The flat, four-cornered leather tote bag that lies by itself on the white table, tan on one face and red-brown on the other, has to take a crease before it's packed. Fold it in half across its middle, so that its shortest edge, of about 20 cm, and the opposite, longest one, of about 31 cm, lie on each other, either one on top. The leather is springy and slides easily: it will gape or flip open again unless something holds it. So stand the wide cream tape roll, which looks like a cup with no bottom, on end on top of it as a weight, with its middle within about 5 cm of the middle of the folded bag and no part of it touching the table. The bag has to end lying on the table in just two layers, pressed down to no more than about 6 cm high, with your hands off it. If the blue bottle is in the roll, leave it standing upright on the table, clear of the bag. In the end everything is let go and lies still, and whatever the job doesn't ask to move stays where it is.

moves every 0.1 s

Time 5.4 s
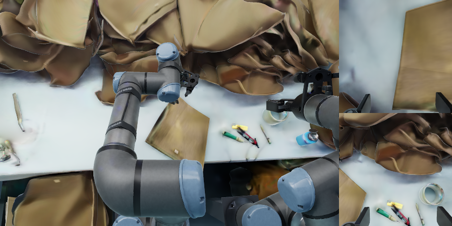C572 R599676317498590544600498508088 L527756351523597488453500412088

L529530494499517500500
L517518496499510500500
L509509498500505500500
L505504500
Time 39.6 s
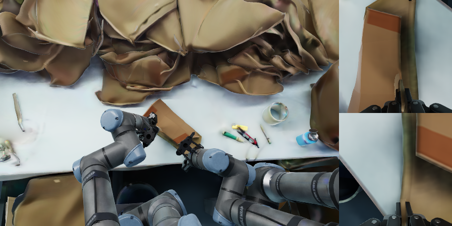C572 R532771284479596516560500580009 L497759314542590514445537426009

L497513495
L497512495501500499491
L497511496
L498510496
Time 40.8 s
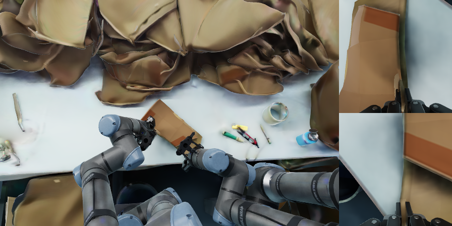C572 R532771284479596516560500580009 L495765312543589515445539427009

L500505498
L500505498
L500505498
L500505497
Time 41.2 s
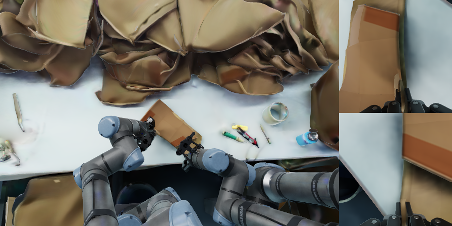C572 R532771284479596516560500580009 L494765312544589516445540427009

L499505497
L499505497
L499505498
L500504498
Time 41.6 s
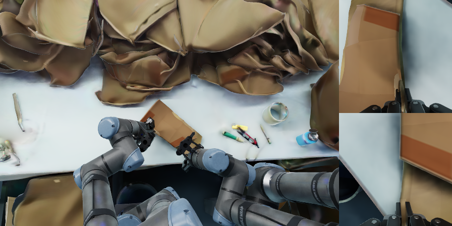C572 R532771284479596516560500580009 L494766311544588516445540427009

L500503498
L500502498
L501502499
L501502499
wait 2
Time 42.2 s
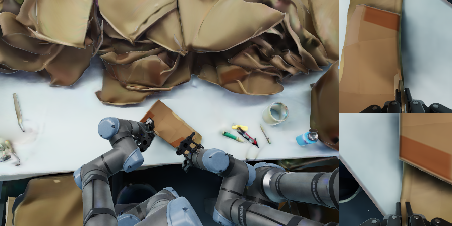C572 R532771284479596516560500580009 L494767311544588516445540427009

hold
hold
hold
hold
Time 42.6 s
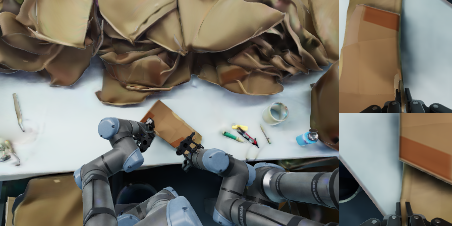C572 R532771284479596516560500580009 L494767311544588515445540427009

hold
R501500500500500500516
R501500500500500500516
R502499500500500500516
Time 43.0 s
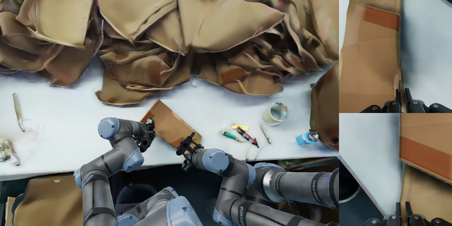C572 R532771284479596516560500580013 L494767311544588515445540427009

R502498500500500500516
R503493499500500499518
R504488498500500499510
R505482498500500500510
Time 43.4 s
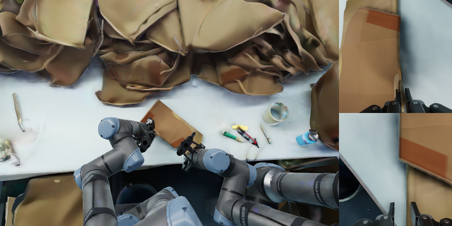C572 R533770284479597515560500580029 L494767311544588515445540427009

R504478497500500500510
R504476497
R504478497
R505478499500500500540
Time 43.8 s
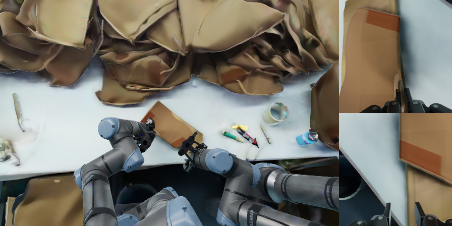C572 R534765283479597515560500580035 L494767311544588515445540427009

R506478501500500500540
R508478503501500500540
R509477504501500500540
R509477504500500500539
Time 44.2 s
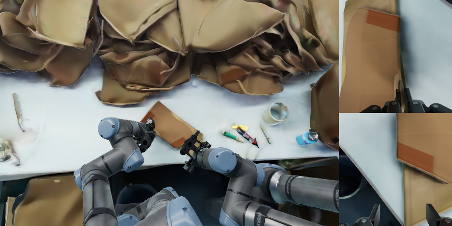C572 R536760283479597516560500580070 L494767311544588515445540427009

R509476505500500500524
R509476505500500500512
R509476505500500500513
R507481504
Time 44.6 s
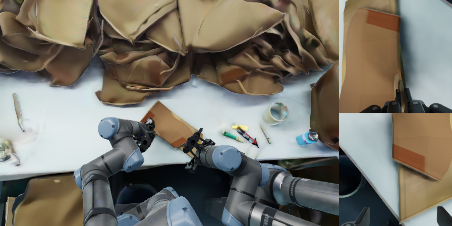C572 R538755285480597516560500580088 L494767311544588515445540427009

R505486503
R503491501
R502495501
R501497500
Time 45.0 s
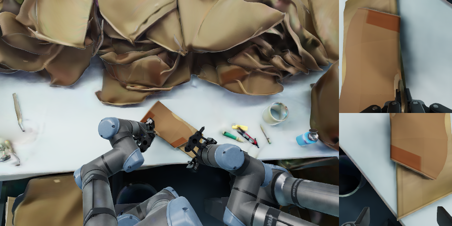C572 R539752285480597516560500580088 L494767311544588515445540427009

R500498500
hold
hold
hold
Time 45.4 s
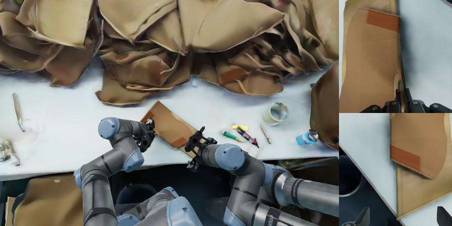C572 R539752285479597516560500580088 L494767311544588515445540427009

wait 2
R503500504500503500500
R512499516501511500500
R527498533502524500500
R547497553503539499500
R570495569504553499500
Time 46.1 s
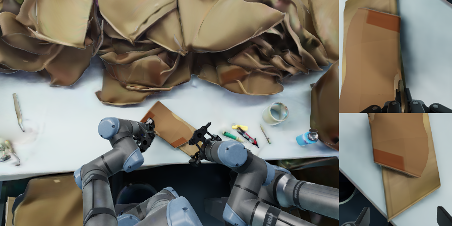C572 R544751292483596520573499568088 L494767311544588515445540427009

R594494580506566499500
R580495564505554499500
R598494564506561499500
R616493560507567499500
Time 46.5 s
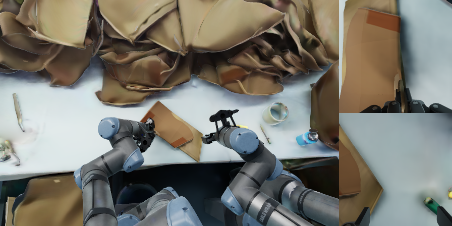C572 R565750309496595530597496525088 L494767311544588515445540427009

R597494546506554499500
R616493542508562499500
R630492533509565498500
R606493524508553498500
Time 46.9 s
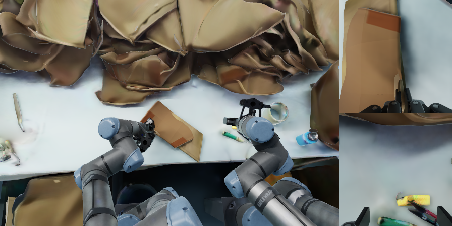C572 R592748320513593533596495474088 L494767311544588515445540427009

R617492516509556498500
R620492506510556497500
R621492499510556497500
R611493493509551497500
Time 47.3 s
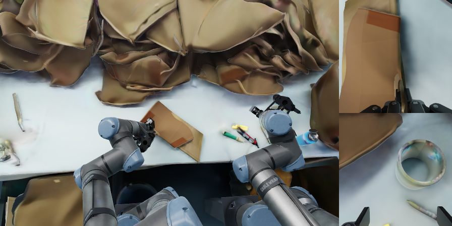C572 R620746323530591530575497433088 L494767311544588515445540427009

R588495490507540497500
R559497492505526498500
R535498494503515498500
R518499497502508499500
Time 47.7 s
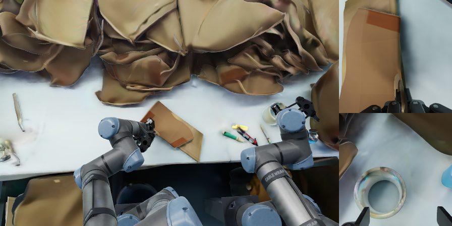C572 R636745321539589525555500416088 L494767311544588515445540427009

R509499498501504499500
R504500499
R502500500
hold
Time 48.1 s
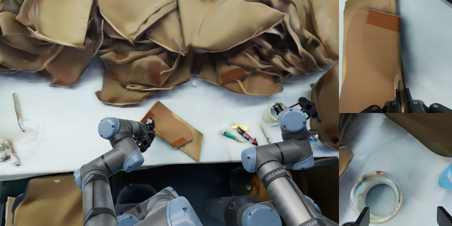C572 R638745321540588525552500415088 L494767311544588515445540427009

hold
hold
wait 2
R502505501500500501460
R503510502500500501460
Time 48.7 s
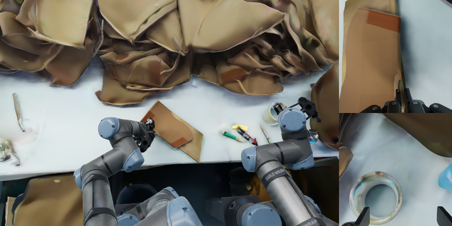C572 R638745321540588525552500415088 L494767311544588515445540427009

R505513503500500501460
R505516503
R506516503499500500460
R505515503499500500468
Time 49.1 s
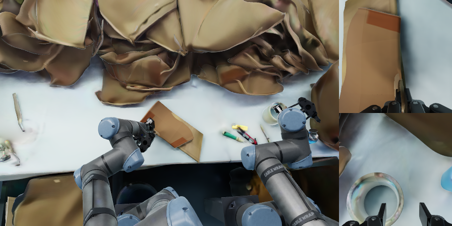C572 R639749322540588525552500415048 L494767311544588515445540427009

R504512502499499500479
R504511502500499500479
R504510502500499500490
R504510502
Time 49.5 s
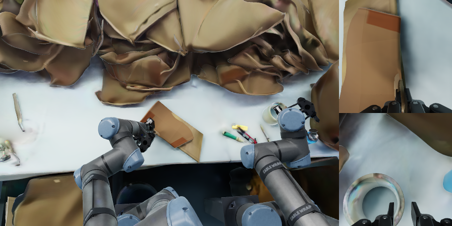C572 R640751323540588525552500415026 L494767311544588515445540427009

R504510502
R503509501
R503509501
R503508501
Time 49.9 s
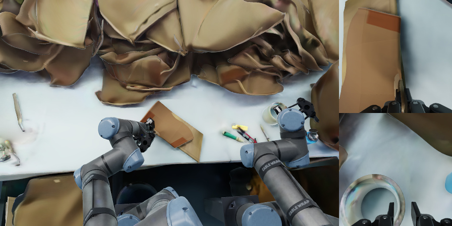C572 R641753323540588525553500415026 L494767311544588515445540427009

R503507501
R502506501
R502506500
R502506500
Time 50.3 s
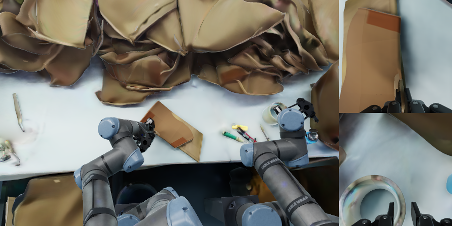C572 R642755324540588525553500415026 L494767311544588515445540427009

R502505500
R502505500
R501505500
R501505500
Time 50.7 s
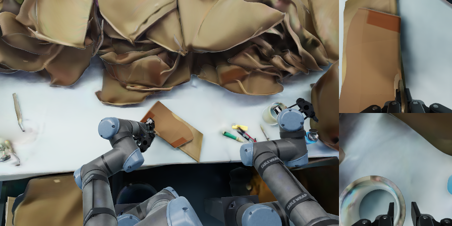C572 R642756324540588525553500415026 L494767311544588515445540427009

R501505500
R501504500
R502504500
R501504500
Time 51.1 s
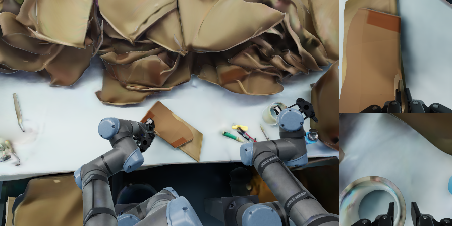C572 R643757324540588525553500415026 L494767311544588515445540427009

R501503500500500500474
R501503500500500500474
R501503500500500500474
R501503500
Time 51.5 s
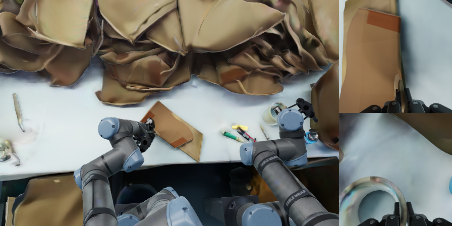C572 R643757324540588525553500415011 L494767311544588515445540427009

R501502499499500500488
R500502499499500500491
R500502498499500500491
R500502498499500500491
R500502498
R500502498
R500502498
R500502498
R500502498
R500502498
R500502498
R500502498
R500502498
R500496498
R500490498
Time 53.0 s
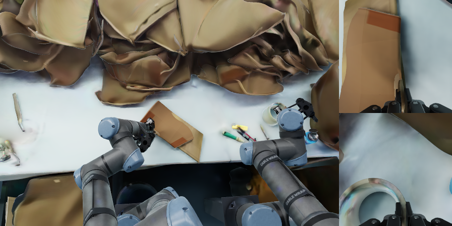C572 R643757324540588525553500415009 L494767311544588515445540427009

R500484498
R500478499
R500476500
R500476499
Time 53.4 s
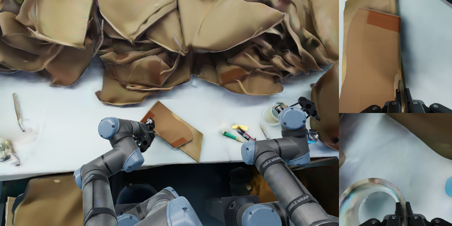C572 R643753324540588524553499415009 L494767311544588515445540427009

R499476499
R499476499
R499475499
R499475500
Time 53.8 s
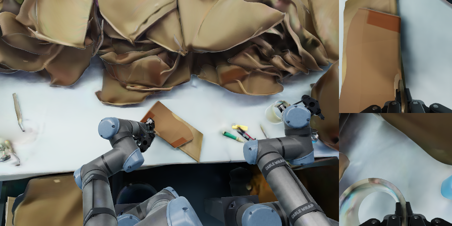C572 R643747324540588524553499415009 L494767311544588515445540427009

R499474500
R500476500
R500482500
R500488500
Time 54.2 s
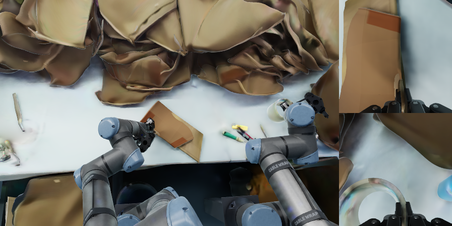C572 R643742324540588524553499415009 L494767311544588515445540427009

R500493500
R500496500
R500498500
hold
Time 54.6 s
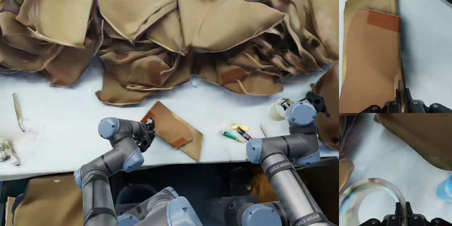C572 R643740324540588524553499415009 L494767311544588515445540427009

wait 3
R492501504500497501491
R472502514499488502491
R439503528498474502491
R400503540497458503491
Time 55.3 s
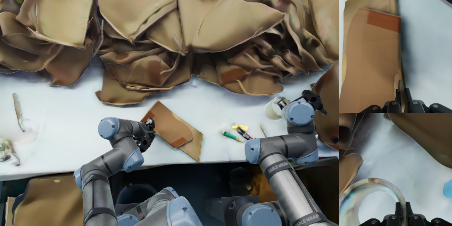C572 R637740327537589527560500420009 L494767311544588515445540427009

R360503547496442503491
R380503537497450502491
R354502530498441502491
R390501519499456501491
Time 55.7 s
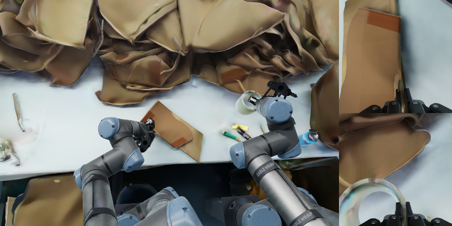C572 R606741337520590538589500454009 L494767311544588515445540427009

R361499510499445501491
R393500504500458501491
R364498493501446501491
R395499491501458500491
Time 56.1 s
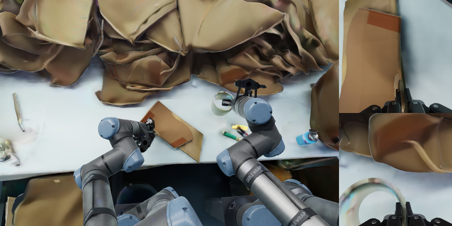C572 R577740339503591542600501492009 L494767311544588515445540427009

R371497478502448500491
R358496465503441500491
R384497468502452500491
R383496458503450501491
